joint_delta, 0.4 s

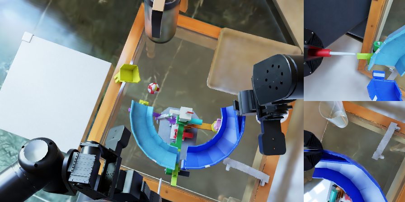R joints -96 -18 147 -84 39 -26 23, 385 -174 206, 1 -2 -100, -40 92 -3, 4. L joints 23 27 -25 -114 122 50 59, 81 -19 237, -21 -68 -70, 37 -72 59, 15. Camera 172 16 1086, 18 6 -98, 31 -95 0

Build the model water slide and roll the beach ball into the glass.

R511487475513516483503496 L500500500500500500500485
